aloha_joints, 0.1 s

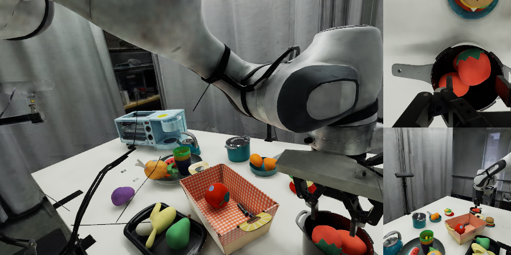R joints -46 39 9 -91 -8 131 -28, 555 -432 129, 0 -2 -100, 11 99 -2, 59. Camera 186 -465 464, 66 68 -31, 67 -72 -16
[-0.795, 0.683, 0.164, -1.586, -0.132, 2.284, -0.485, 0.67]

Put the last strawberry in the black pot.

[-0.815, 0.553, 0.187, -1.616, -0.101, 2.170, -0.517, 0.81]
